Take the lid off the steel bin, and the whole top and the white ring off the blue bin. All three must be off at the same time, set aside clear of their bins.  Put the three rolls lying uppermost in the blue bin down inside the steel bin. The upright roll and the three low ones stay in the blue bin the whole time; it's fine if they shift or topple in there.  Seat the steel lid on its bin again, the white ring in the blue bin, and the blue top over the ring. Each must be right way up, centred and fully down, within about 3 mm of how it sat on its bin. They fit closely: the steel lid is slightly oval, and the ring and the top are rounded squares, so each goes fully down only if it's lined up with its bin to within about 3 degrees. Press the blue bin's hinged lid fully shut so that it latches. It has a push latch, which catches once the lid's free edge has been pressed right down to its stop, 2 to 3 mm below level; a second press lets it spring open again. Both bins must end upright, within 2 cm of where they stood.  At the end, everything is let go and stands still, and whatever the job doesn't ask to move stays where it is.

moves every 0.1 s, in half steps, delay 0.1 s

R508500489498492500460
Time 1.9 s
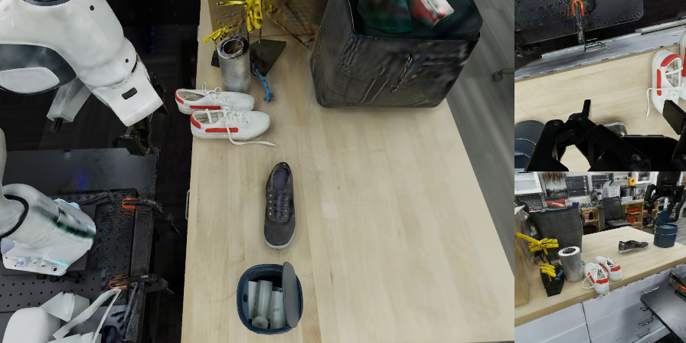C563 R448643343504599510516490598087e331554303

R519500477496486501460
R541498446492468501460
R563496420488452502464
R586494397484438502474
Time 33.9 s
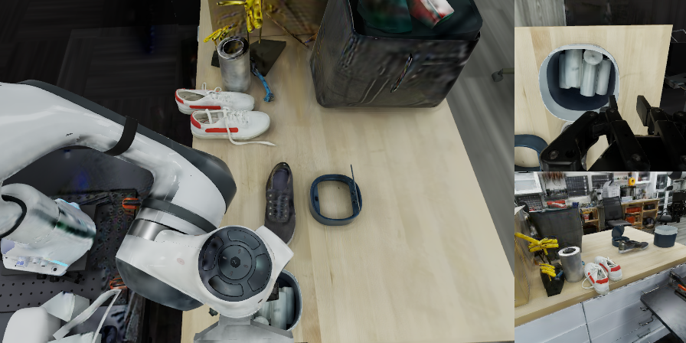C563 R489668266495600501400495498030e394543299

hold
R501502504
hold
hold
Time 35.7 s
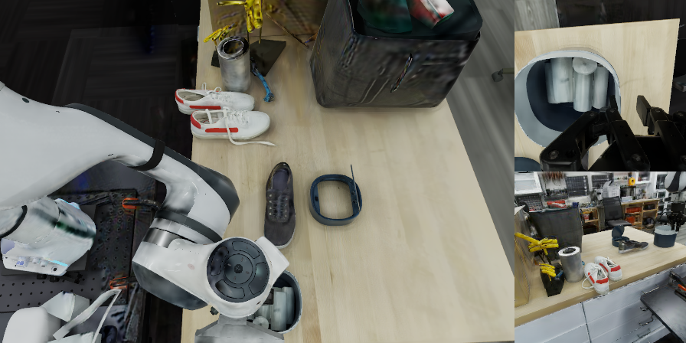C563 R487682266493600500400493504030e403546300

R515520504
R515516504
R515514504
R515514504
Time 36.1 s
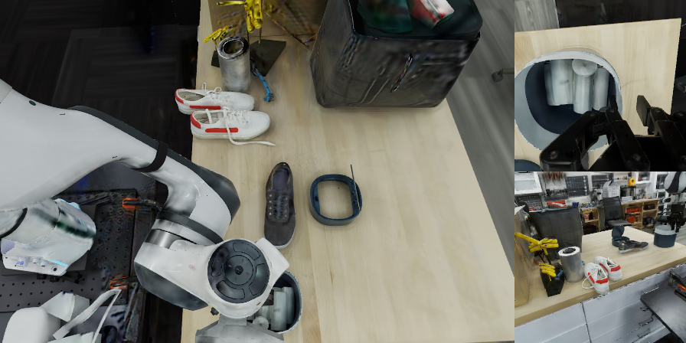C563 R487683266493600500400493504030e404546300

R515514504
R510512503
R508510499
R504504497
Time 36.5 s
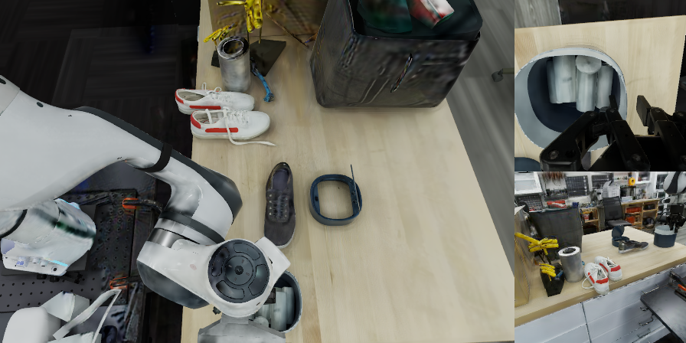C563 R488685267494600501400494504030e405546300

R503500495
R501496496
R501496496
R502496498
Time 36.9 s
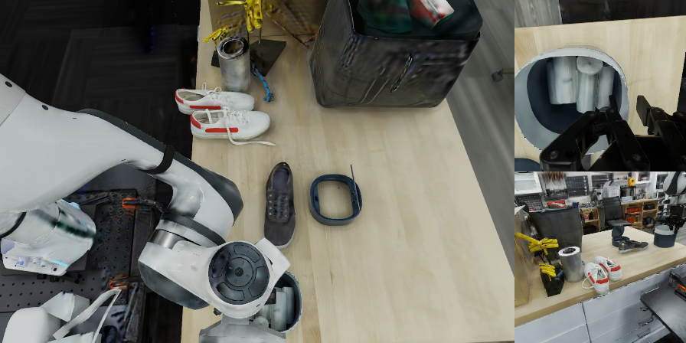C563 R488686267495600501400495503030e405547300

hold
hold
hold
hold
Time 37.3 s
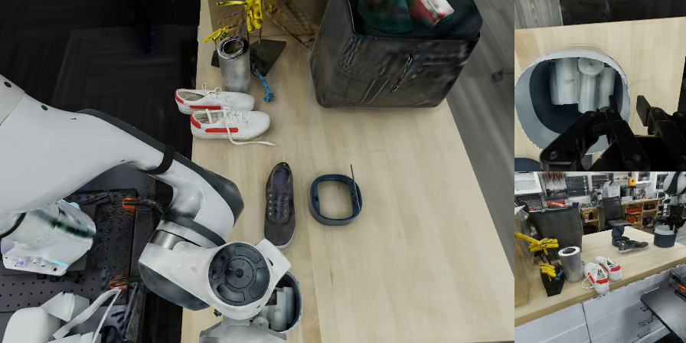C563 R489685267495600501400495503030e405547300

hold
R498498500500500500470
R498498500500500500470
R498498500500500500473
R498498500500500500482
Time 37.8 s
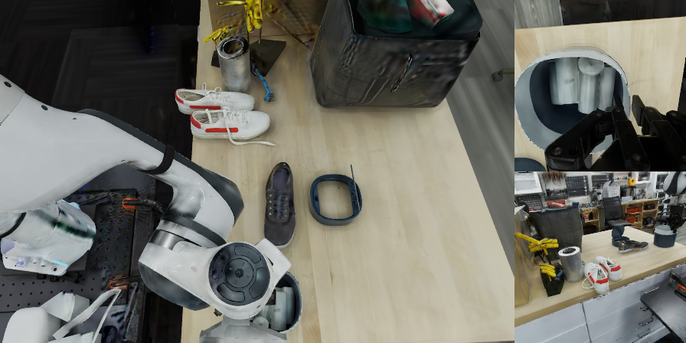C563 R489685267495600501400495503014e405547300

R498498500500500500491
hold
hold
hold
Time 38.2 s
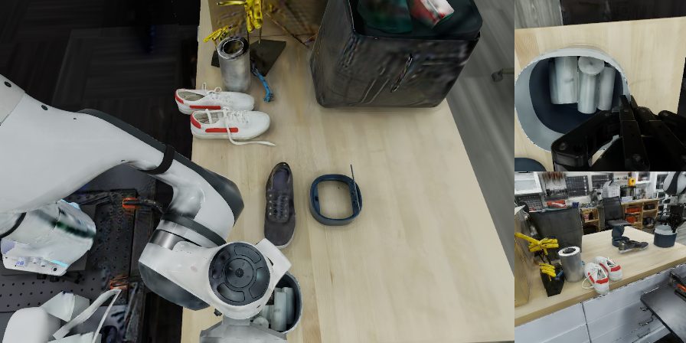C563 R489685267495600501400495503003e405547300

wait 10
R498488500
R498476500
R498454500
R498434498
R517434504
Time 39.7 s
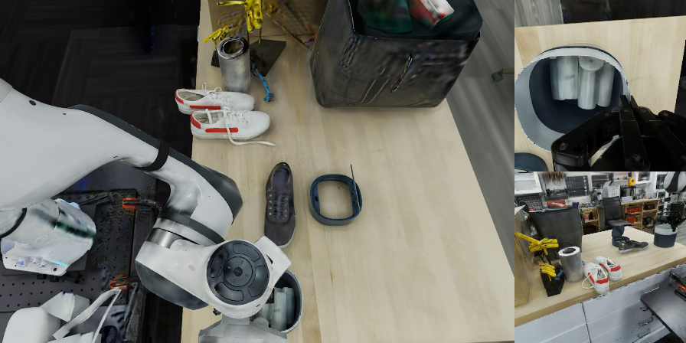C563 R489682267495600501400495502003e403546300

R536440509
R574466522
R608492537
R643512552
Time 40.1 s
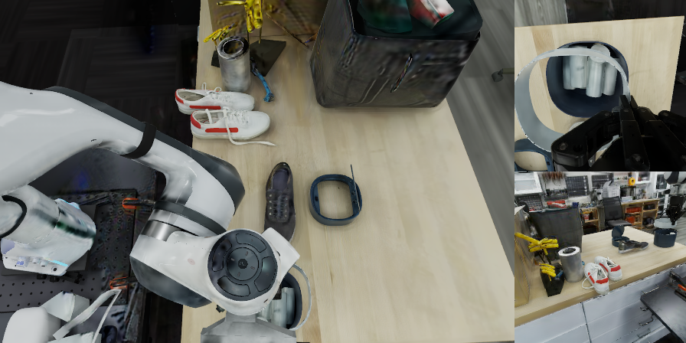C563 R493672269497600502400497502003e400545300

R666530561497502507497
R681540563497502507497
R687546560499502506497
R678554555499504506497
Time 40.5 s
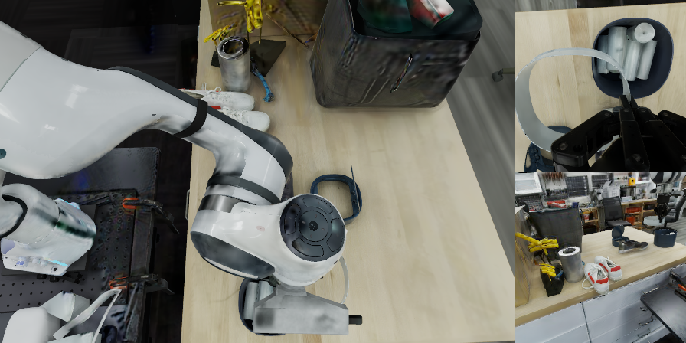C563 R513671277497600501400497501003e412550303

R667560551499504506497
R631588538499504504497
R601614530
R565644519
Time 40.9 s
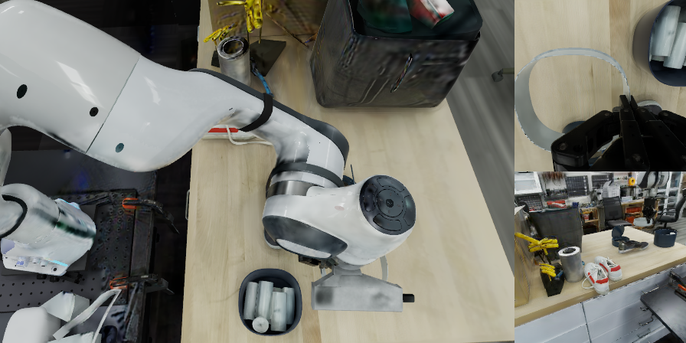C563 R533677284496600500400496501003e429561305

R544660510
R535644505
R529620504
R529586506
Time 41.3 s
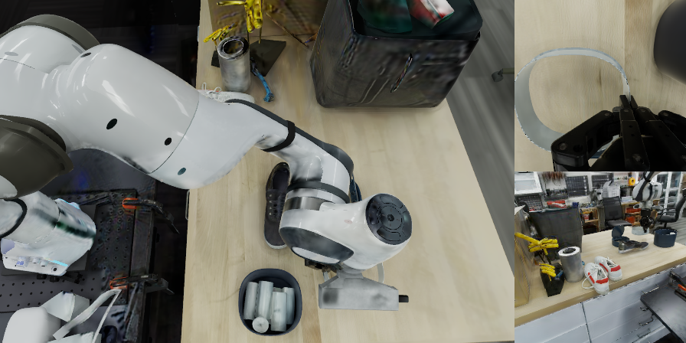C563 R536695285493600500400493502003e439570306

R527562508
R528550510
R524548511
R522542511
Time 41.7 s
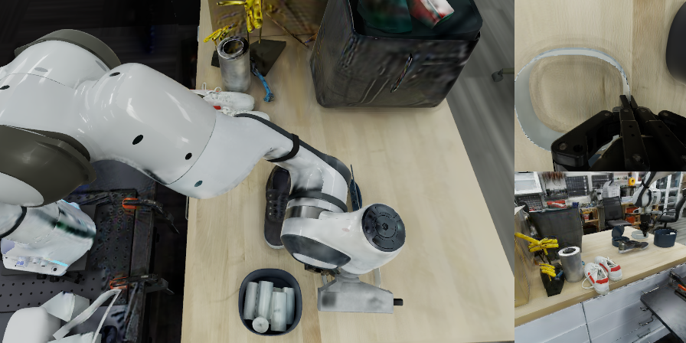C563 R537702284493600500400493502003e442575305

R522538509
R522532509
R522530509
R520528509
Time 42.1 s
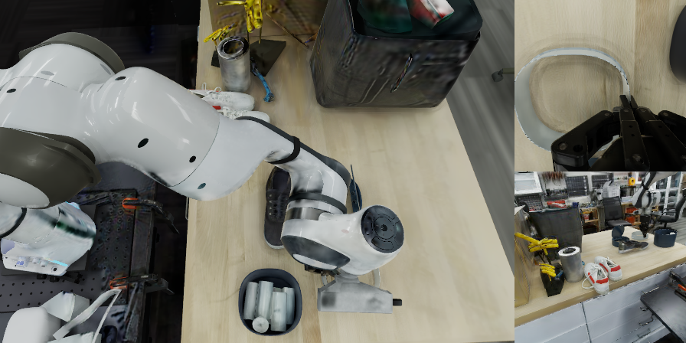C563 R537704284493600500400493502003e443576305

R520528509
R515526508
R513520504
R508510503
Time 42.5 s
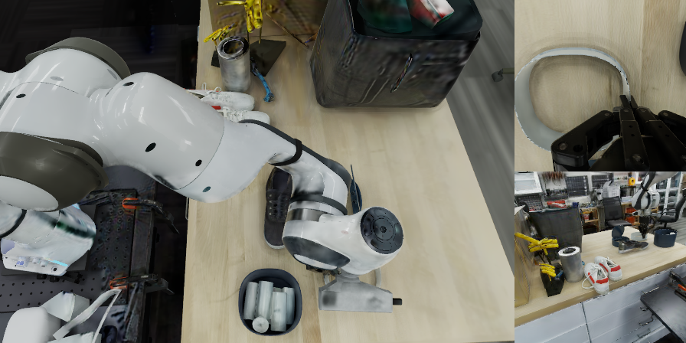C563 R539706285494600500400494503003e444577305

R504504501
hold
R496504501
R496504501
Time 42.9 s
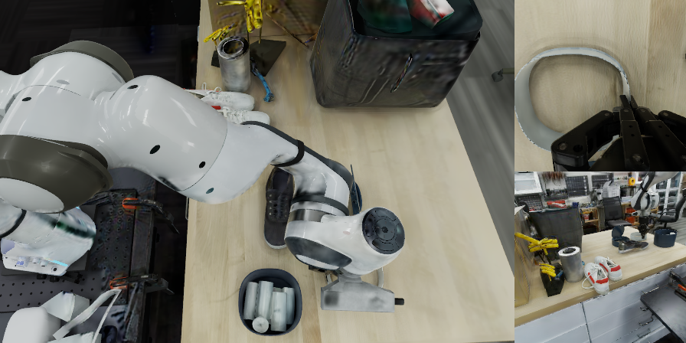C563 R540707285495600500400495503003e444578305

R496504501
R496504501500500502527
R496504501500500502527
R496502501500500502525
R498496500500500500516
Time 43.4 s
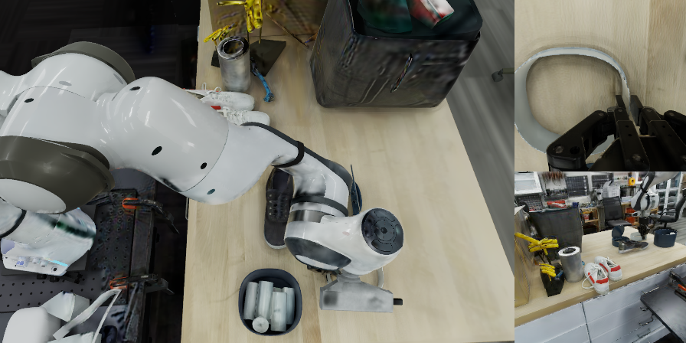C563 R540708286494600501400494503018e445579305

R502488500500500498508
R504486499
R500488500
R498490498
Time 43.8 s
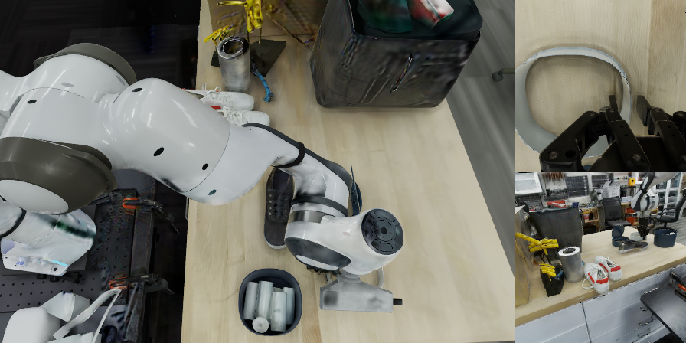C563 R540708286495600500400495503030e445579305

R496492499
R494494499
R494494501
R492496501
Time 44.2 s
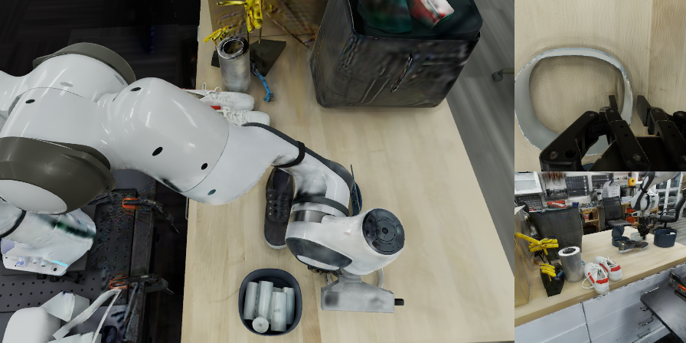C563 R541708285495600501400495503030e445579305

R492498501
R492500501
R494484501
R496466501
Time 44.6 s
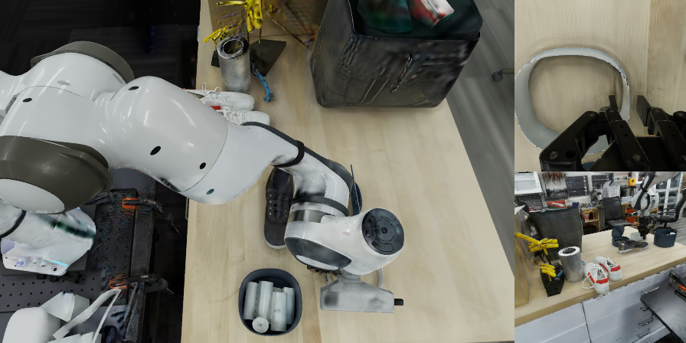C563 R540707285495600501400495503030e444578305

R494430513500500500506
R487400524500500502506
R470388561
R455386595499502504500
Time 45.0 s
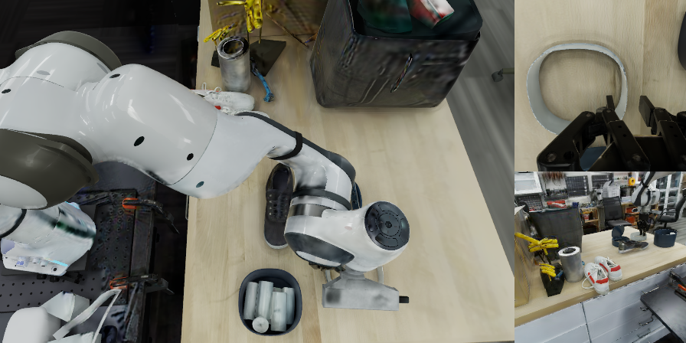C563 R541698287497600502400497504036e441574305

R443394625497504505500
R435402639496504503500
R430412644494504503500
R427420640494506503500
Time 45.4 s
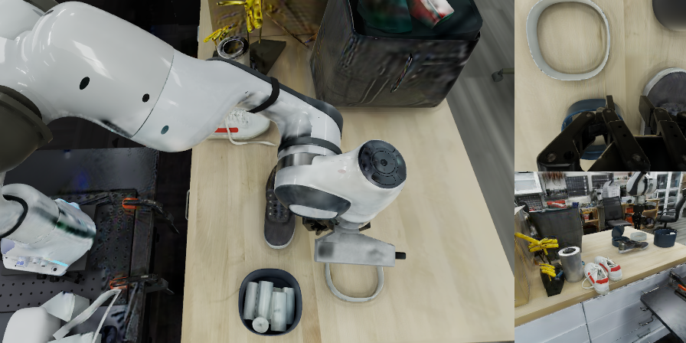C563 R536682306497600503400497506036e431563310

R425432640494506503500
R428442642496506503500
R430458644496506503500
R432470645494508503500
